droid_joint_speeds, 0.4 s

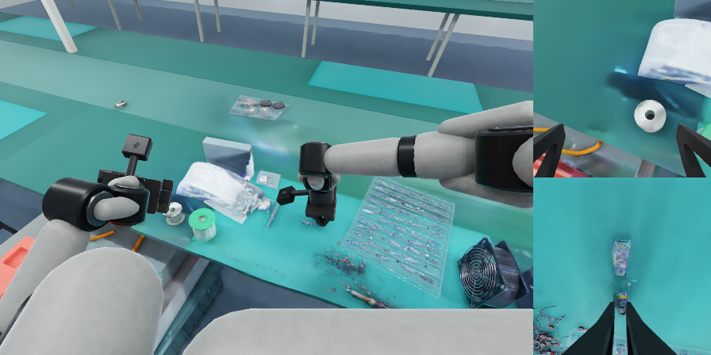R joints -59 14 -83 -75 19 68 -39, 468 -86 22, -5 -17 -98, 97 -26 -1, 9. L joints 26 46 32 -149 55 69 19, 454 330 166, 73 14 -66, -2 -97 -23, 89. Torso joints 627. Base. Camera 64 63 599, 70 0 -71, 0 -100 0

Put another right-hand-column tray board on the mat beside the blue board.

[0.03, -0.02, 0.00, 0.03, -0.01, -0.02, 0.00, 0.95, 0.00, 0.00, 0.00, 0.00, 0.00, 0.00, 0.00, 0.01, 0.000, 0.000, 0.000, 0.000]
